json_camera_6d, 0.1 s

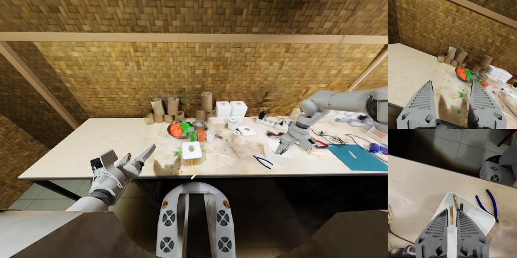R 576 166 734, 0 76 65, -97 17 -20, 27. L -246 103 511, -2 -31 95, 94 -33 -9, 119. Base. Camera 637, 1 -75 -66
{"right": {"position": [0.576, 0.166, 0.734], "rotation": [0.261, 0.627, -0.734, -0.965, 0.169, -0.199], "gripper": 0.027}, "left": {"position": [-0.246, 0.103, 0.511], "rotation": [-0.345, -0.890, -0.298, 0.938, -0.334, -0.090], "gripper": 0.119}, "base": [0.000, 0.000, 0.000]}

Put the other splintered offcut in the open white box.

{"right": {"position": [0.575, 0.165, 0.735], "rotation": [0.261, 0.627, -0.734, -0.965, 0.169, -0.199], "gripper": 0.028}, "left": {"position": [-0.246, 0.103, 0.511], "rotation": [-0.346, -0.890, -0.297, 0.938, -0.335, -0.089], "gripper": 0.119}, "base": [0.000, 0.000, 0.001]}
